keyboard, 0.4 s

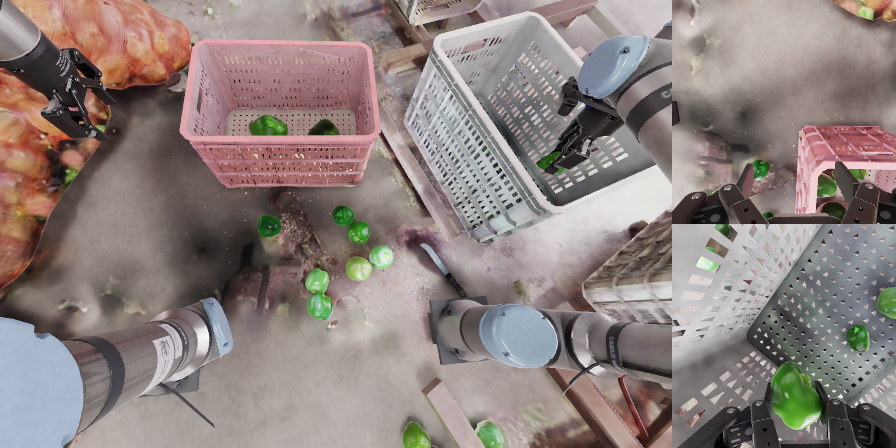R 560 553 349, -3 97 -22, 46 21 86, 43. L -427 482 367, 7 100 0, -8 0 100, 84. Camera 905, 6 95 31, 100 -6 0

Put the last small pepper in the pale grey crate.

R> d35 f88 w14 x39 L> x1
